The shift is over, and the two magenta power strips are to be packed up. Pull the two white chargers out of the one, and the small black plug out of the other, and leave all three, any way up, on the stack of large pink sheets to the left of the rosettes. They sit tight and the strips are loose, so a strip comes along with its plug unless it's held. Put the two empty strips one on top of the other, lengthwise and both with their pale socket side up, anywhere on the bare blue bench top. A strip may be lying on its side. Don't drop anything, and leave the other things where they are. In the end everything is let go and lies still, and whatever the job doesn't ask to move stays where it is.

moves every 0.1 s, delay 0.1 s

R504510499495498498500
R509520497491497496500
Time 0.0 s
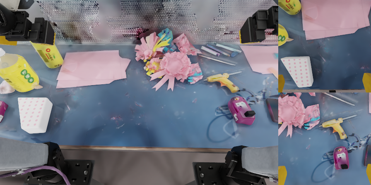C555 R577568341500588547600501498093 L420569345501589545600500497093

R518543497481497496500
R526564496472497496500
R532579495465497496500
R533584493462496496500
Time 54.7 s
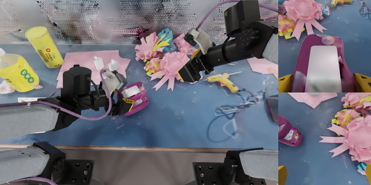C555 R534596348446572543563501578092 L485617334580542544548499412068

L504507512507497497490
L501530508501497500490
L499543502495497503490
L498542499493497504490
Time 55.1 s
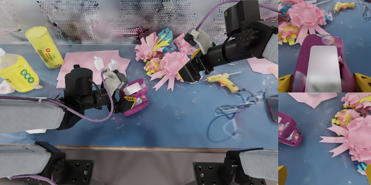C555 R534596348446572543563501578092 L486620337580538546549502413068

L499526500497497502490
L500515501499498501490
L499509500
L499508499
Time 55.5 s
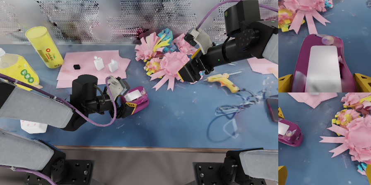C555 R534596348446572543563501578092 L486628337579542545549500413068

L498508498498498501526
L498510498498498501526
L497511497497498502523
L496518494494498504500
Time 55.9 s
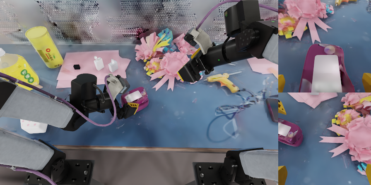C555 R534596348446572543563501578092 L487625338580537547549503413092

L495521493492498505500
L494520493493498504500
L489527483485500508500
L484533473478502512500
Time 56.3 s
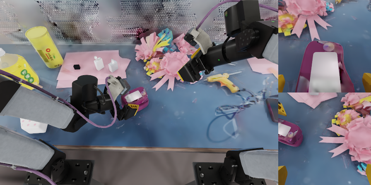C555 R534596349445572543563501578092 L487627337579540546550501414092

L477514471479501511500
L472491471482501509500
L463463478488496506500
L457449482489493505500
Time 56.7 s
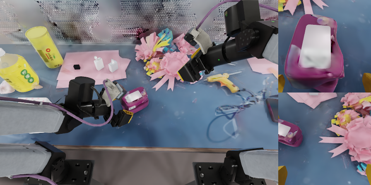C555 R534596349446572543563501578092 L481631331575553541552492415092

L446443488487487507500
L438445490484482509500
L430454497478475511500
L428460501475471512500
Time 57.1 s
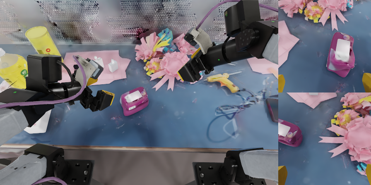C555 R534596349446572543563501578092 L462604335561555557570495429092

L430466510475470512500
L433468518476470512500
L449475514482478509500
L463479509487484507500
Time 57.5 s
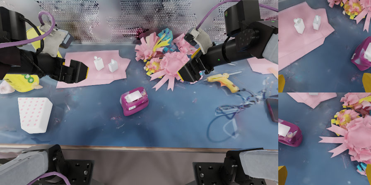C555 R534596349446572543563501578092 L440590345535571561590492457092

L480490496491491504500
L489492492495495502500
L494496490496497500500
L495495492497498500500
